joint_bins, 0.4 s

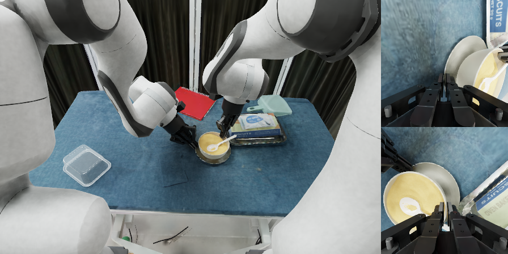R joints 22 14 -10 -136 20 141 -96, 459 -133 69, -15 14 -98, 71 -68 -21, 5. L joints -3 27 -17 -132 -66 145 7, 437 -17 23, -12 -63 -77, -13 -76 64, 4. Camera -129 4 686, 71 -1 -71, 1 -100 2

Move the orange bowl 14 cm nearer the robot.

128 117 127 128 121 118 134 1 128 128 128 128 128 128 128 0
